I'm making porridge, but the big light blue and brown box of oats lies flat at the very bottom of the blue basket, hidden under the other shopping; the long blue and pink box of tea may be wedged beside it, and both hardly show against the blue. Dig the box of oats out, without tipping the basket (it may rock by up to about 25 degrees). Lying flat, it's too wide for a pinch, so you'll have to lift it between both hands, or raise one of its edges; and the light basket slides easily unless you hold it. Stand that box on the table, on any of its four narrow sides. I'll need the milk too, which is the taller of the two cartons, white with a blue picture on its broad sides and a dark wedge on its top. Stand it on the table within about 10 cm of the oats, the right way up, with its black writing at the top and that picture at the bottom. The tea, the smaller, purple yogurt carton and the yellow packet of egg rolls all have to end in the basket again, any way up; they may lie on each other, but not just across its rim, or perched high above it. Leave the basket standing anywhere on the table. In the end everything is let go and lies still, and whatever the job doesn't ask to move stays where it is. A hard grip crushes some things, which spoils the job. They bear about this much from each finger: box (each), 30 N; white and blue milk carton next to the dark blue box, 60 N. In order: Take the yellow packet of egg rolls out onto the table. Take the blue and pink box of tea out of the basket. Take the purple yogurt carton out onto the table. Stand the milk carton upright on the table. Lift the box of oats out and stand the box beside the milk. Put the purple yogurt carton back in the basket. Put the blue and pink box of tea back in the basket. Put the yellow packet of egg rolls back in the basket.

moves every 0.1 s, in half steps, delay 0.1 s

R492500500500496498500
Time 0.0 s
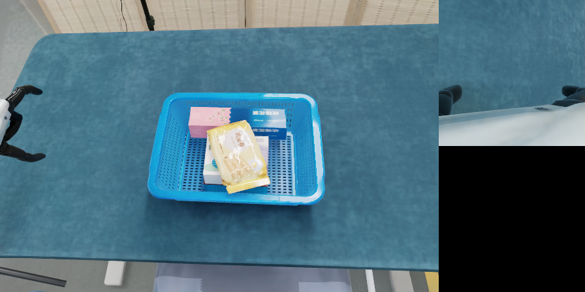C557 R611631325464579550501447585106e618563245 L406622344547571552505439579105e382563263

R482498503502494496500
R462498506504486494500
R446496507504482492500
R432496509503476490500
R426494510505474490500
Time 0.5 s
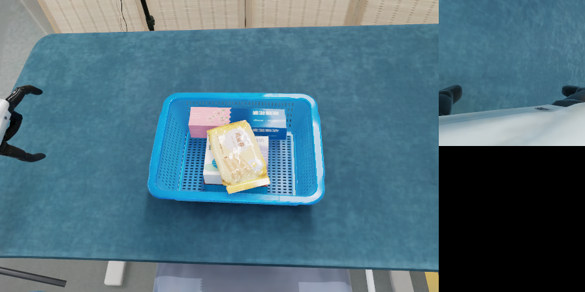C557 R602631326463580547487446583106e618563247 L406622344547571552505439579105e382563263

R426494510505474488500
R424496510505474490500
R426496510505474490500
R424498508505474490500
R424498508503474490500
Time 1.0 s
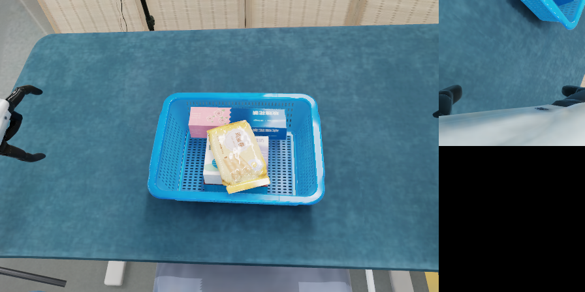C557 R584629329462582543463444574106e618564253 L406622344547571552505439579105e382563263

R424498508503474488500
R426496510505474488500
R426496510505472488500
R426496508505472488500
R426496508505474488500
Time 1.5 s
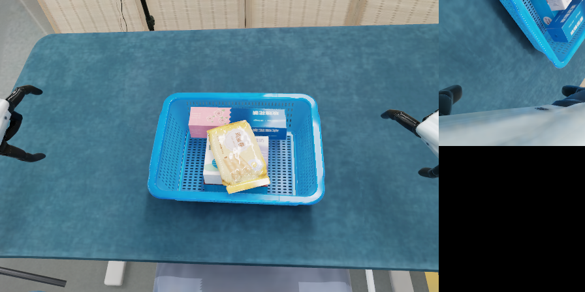C557 R565628331462584538441446561106e616562261 L406622344547571552505439579105e382563263

R426496508505474488500
R426494508503472488500
R426494510505472488500
R426494510507474488500
R426496508505474488500
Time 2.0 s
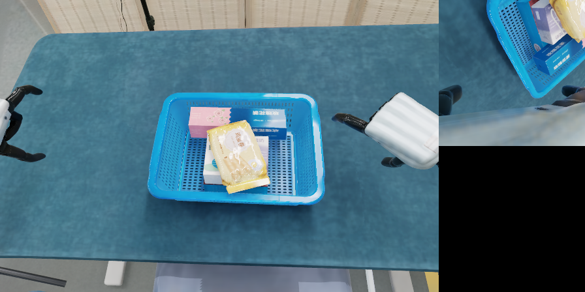C557 R548628333464587533424452543106e613560271 L406622344547571552505439579105e382563263

R424496508505472488500
R426500510505472486500
R426504508505472484500
R428510508507470482500
R428512508507470482500
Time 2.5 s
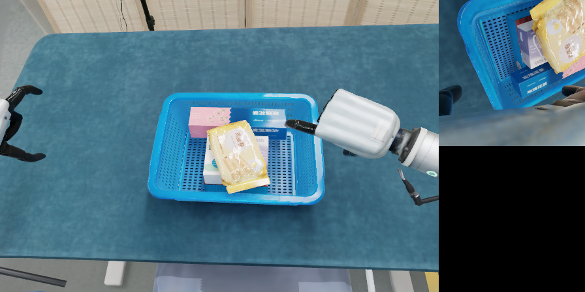C557 R528629335468591528409463518106e605556283 L406622344547571552505439579105e382563263

R432514507505472482500
R436514507505474482500
R442512507505476484500
R448512505505478486500
R454510504505480488500
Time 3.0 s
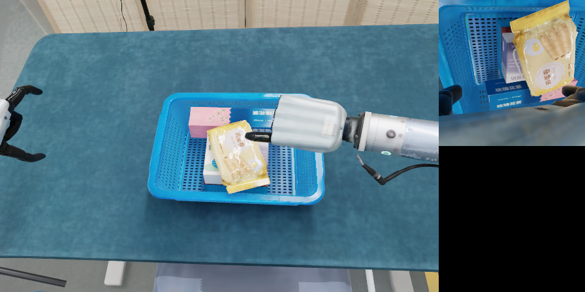C557 R514632337475593526403474499106e597554293 L406622344547571552505439579105e382563263

R458510504503482488500
R464510504503486490500
R466508504503486490500
R470508502504488492500
R472506503504488492500
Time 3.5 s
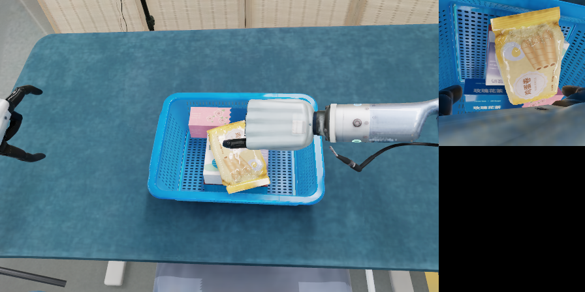C557 R505633338480594526403483486106e589552299 L406622344547571552505439579105e382563263

R478508501502490494500
R478504503504490494500
R482506501502492494500
R482504501502494494500
R490504501
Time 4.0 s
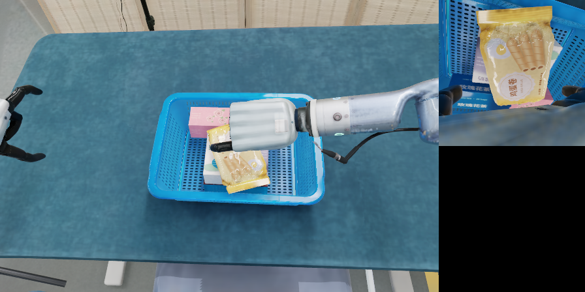C557 R501635338483595526403488479106e583551302 L406622344547571552505439579105e382563263

R492504500500496498500
R490504501500494498500
R486502501502494496500
R486502499502494496500
R492504498
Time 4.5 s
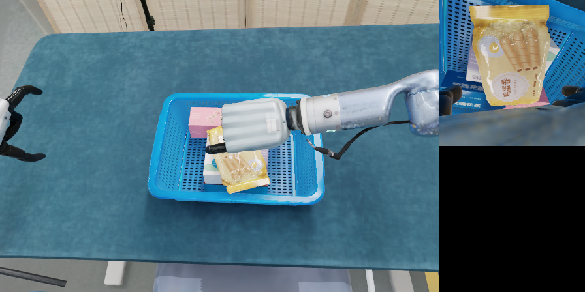C557 R498635338484595526404491475106e580551303 L406622344547571552505439579105e382563263

R498502500
hold
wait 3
R500510500
R498518500
R498532496
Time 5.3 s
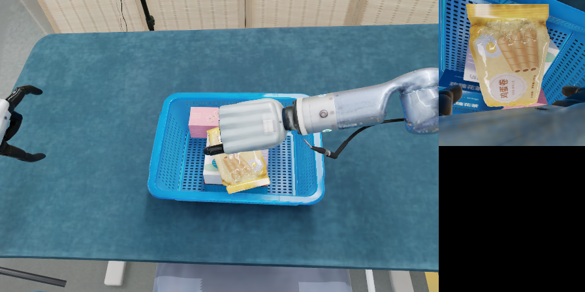C557 R497637339485595526404492474106e579552304 L406622344547571552505439579105e382563263

R498540498
R498536496
R498526498
R498512498500500502460
R500504498500500502460
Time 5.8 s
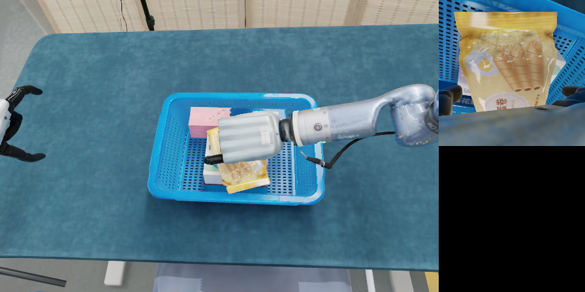C557 R497644338485595526404491474083e578558305 L406622344547571552505439579105e382563263

R500500498500500500460
R500500500500500500460
R500500500500500500460
R498500500500500500460
R500484500
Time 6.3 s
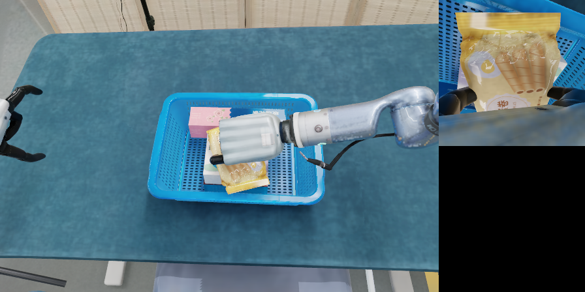C557 R497644338485595526404491474070e578557305 L406622344547571552505439579105e382563263

R502470500
R502460504
R502460504
R500476502
R498490502
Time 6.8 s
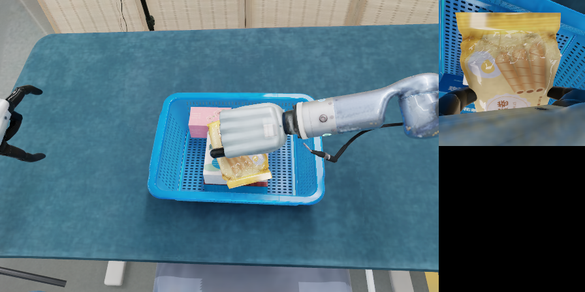C557 R498637338485595526404492474070e579552304 L406622344547571552505439579105e382563263

hold
hold
R506498500 L508502502
R516498497500504502490 L516504503496500502500
R534498490500506502490 L538508508492500502500
R549500487500508502490 L553510511490500503500
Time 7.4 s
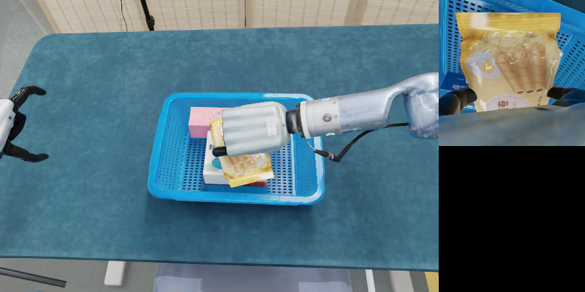C557 R501637337485595527403491476070e582551302 L409623344545574550505442581105e382563264

R561498487500508502490 L565512515486500501500
R567498483500508500490 L567512517486500503500
R569498480500510500490 L571512516486502503500
R569498480500510502490 L573514516486500501500
R569500482500510502490 L575514516486500501500
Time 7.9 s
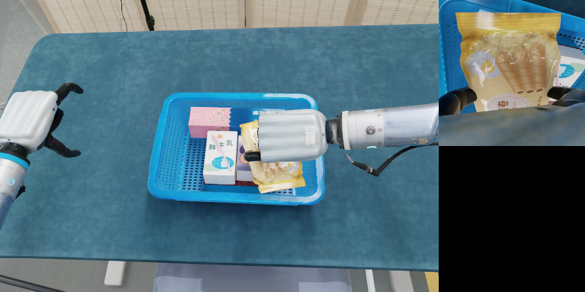C557 R519637333486595529402490484070e593549295 L427628348541582540507453588105e384564272

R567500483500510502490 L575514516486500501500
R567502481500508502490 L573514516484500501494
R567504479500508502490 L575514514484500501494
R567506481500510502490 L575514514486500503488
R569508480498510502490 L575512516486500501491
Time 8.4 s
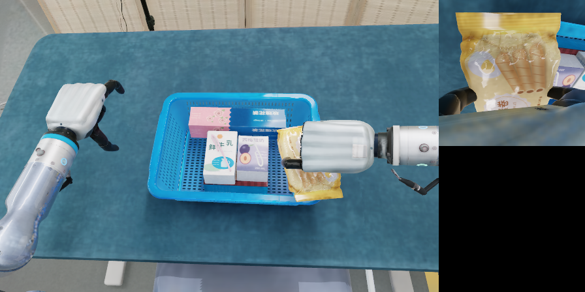C557 R534637329487595530401489491070e601549288 L442631352537588530509464593096e389568282

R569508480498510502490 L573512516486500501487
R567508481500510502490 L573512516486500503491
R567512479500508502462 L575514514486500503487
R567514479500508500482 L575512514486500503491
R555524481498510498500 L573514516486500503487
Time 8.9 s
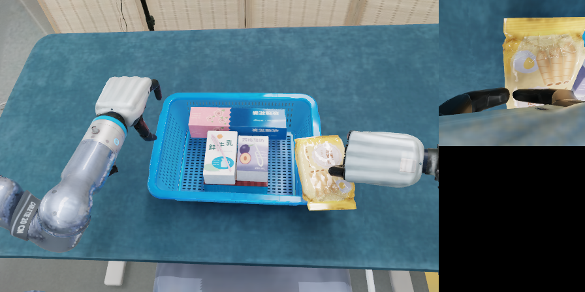C557 R551640324488594531401488499000e606551282 L460635355534592519510477597072e399574295

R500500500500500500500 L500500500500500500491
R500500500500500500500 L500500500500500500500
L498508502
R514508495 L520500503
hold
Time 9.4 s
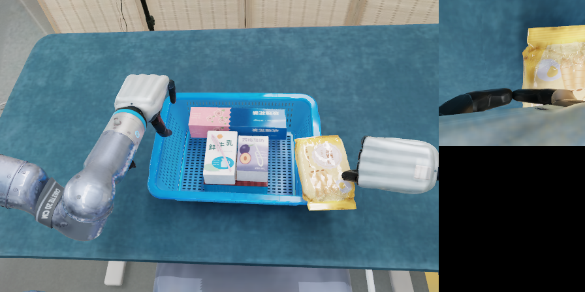C557 R553641323489595531401488501000e608551280 L464636356534593517510479597063e405575300

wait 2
R500490500 L506502502
R502480500 L516502503496500500500
R492470500490498495522 L536506508492500500500
R484466503480496491522 L551508513492500502500
R474472509475492485540 L563510513490500501500
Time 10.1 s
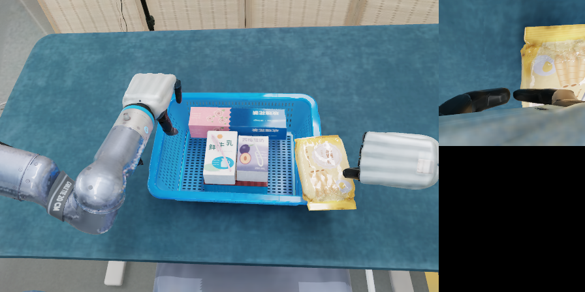C557 R551635323492598520400492501022e604544282 L471638358532594512510484598063e411576304

R470484510473492481534 L567510515488498501500
R468490510477492485540 L563508513490498501500
R472492509481494489529 L559508511490500501500
R476498507488496491526 L549508512490500503500
R476500507496496494516 L549508510492500500500
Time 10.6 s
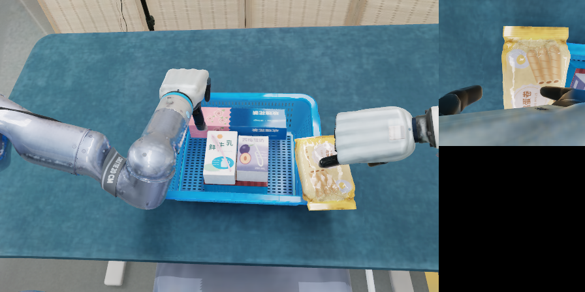C557 R544633325501600502400502496075e596535288 L484640362530595504508493599063e424577310

R480504505498498498516 L544508508492500500500
R480504503498500500511 L540508506492500500500
R482502503500500500513 L536504506494500500500
R482502503500500500509 L532506504494500500500
R486504503500500500513 L528504505494500500500
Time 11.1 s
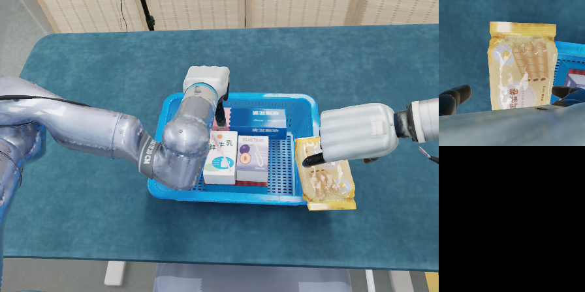C557 R540634326502600502400502496091e593534290 L492642363529596499508499600063e433577313

R486502503500500500510 L526504503
R488502503500500500507 L524504503496500500500
R490502503 L522506501494500500500
R494502500 L516502501
L514502501
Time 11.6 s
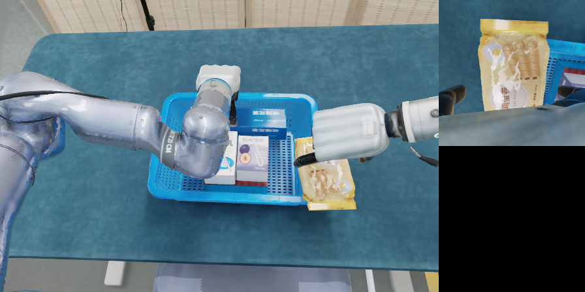C557 R538635326502600502400502496099e593535291 L497643364529596495507503600063e438576314

L514502501498500500500
L516502501496502500500
L516502501
L514502501498500498500
L512502501
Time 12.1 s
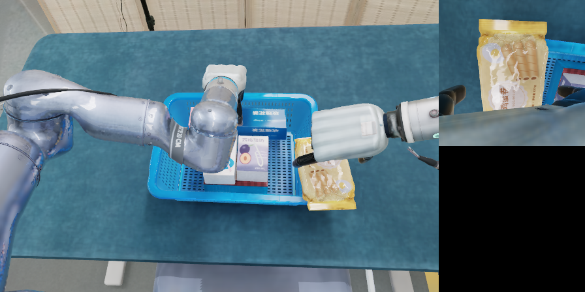C557 R538635326502600502400502496099e593535291 L499644365529595493507505600063e440576314

L508500500
L504500500
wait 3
R500510502
R500520502
R502534502
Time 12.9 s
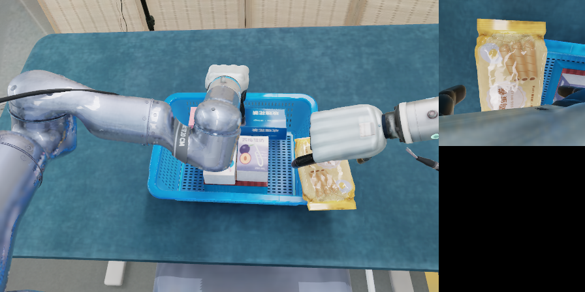C557 R537636326502600502400502495099e593536292 L500644365529595493507505600063e441576314

R504542500
R504536500
R502526500
R500512502500502500460
R502504500500502500460
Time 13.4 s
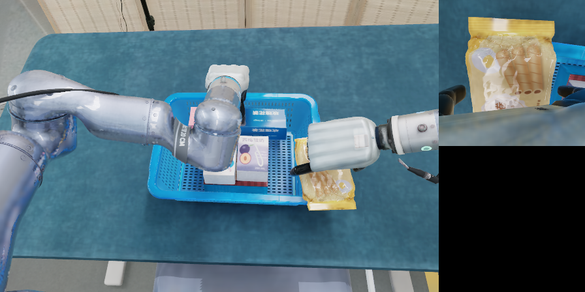C557 R537643326502600502400502496076e593542293 L500644365529595493507505600063e441576314

R502500500500500500460
R502500500500500500460
R502500500498500500460
R502500500498500500460
R500480500
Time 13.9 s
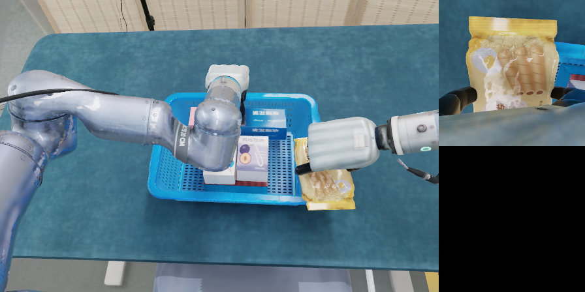C557 R538643326502600501400502496070e593540293 L500644365529595493507505600063e441576314

R500460498
R498450500
R500450502
R500468500
R500488502
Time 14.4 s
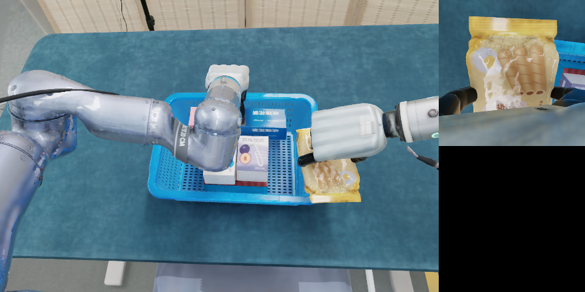C557 R538634327502600501400502496070e593535291 L500644365529595493507505600063e441576314

hold
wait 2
R508502500 L500508500498500504500
R516506499502502500490 L500518500
R534514496502506500490 L500530498500502506500
R546520496500510502490 L496540498501504510500
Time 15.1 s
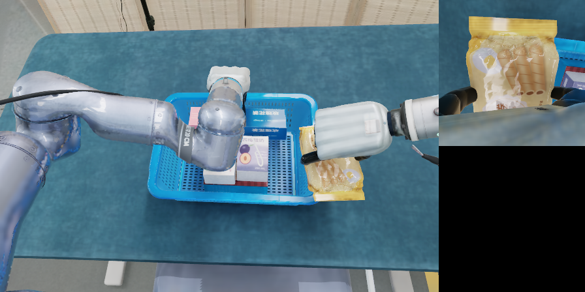C557 R541635326502600502400502497070e594536290 L500647365527596493508506600063e443577314

R558524497500512502490 L498536498501502510500
R562528495500512502490 L500526500500502508500
R558536495500514502490 L500512500502502504460
R552544495500514502490 L498504500502500502460
R542552496498518502490 L498502500500500500460
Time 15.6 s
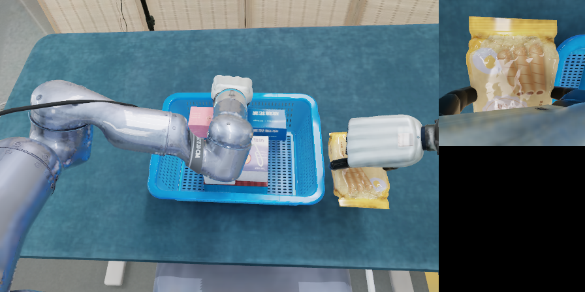C557 R556644326501600503400501509070e601544286 L500653365521597492509506599046e445580313

R534558498498522500490 L498500500500500500460
R526564499498524500490 L498500502500500500460
R524564501498526500490
R518560499498524502490 L498486500
R512556499498520502490 L498474500
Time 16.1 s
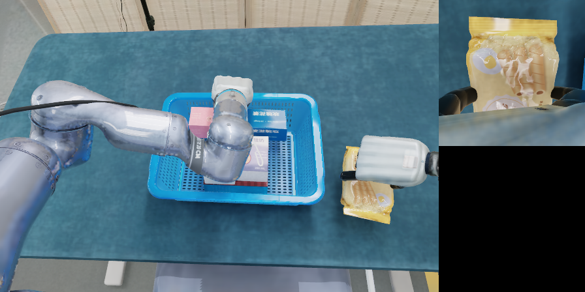C557 R562658326501600502404501527070e605555284 L500652364521597492509506599046e445579313

R508550500500516502490 L500450502
R506546500500512500490 L502434502
R504540500498508500490 L502444502
R502536502 L502464502
R502524502 L502484500
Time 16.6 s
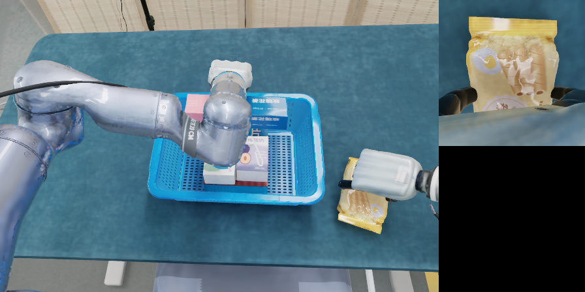C557 R563669326502600502406501535070e607564282 L500641365521597492509506599046e444573315

R500514500 L502492500
R500506498500500500535
R500506498500500500535
R502504498500502500526
R502502498500502500506
